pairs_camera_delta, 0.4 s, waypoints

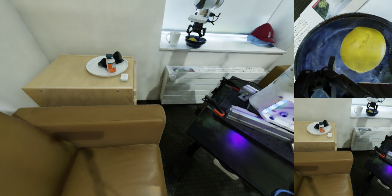R 404 -506 928, -5 69 72, -76 -49 42, 88. Camera 353, 5 -69 -72

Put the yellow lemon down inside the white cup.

position x=+0 y=+0 z=+0 rotation rx=+0.0 ry=-0.7 rz=-0.1 grip=-54
